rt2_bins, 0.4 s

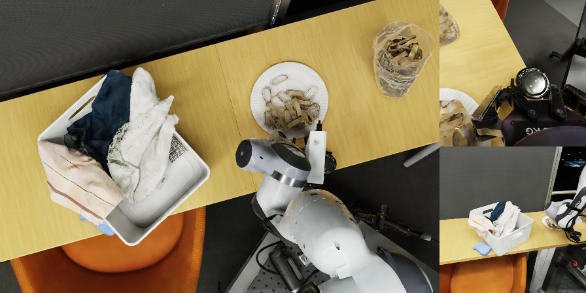R 327 -361 19, -63 -40 -67, -54 84 0, 60. Camera 546 -154 1315, 5 -5 -100, -80 -60 -1

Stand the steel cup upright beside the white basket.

0 128 128 134 128 128 127 197
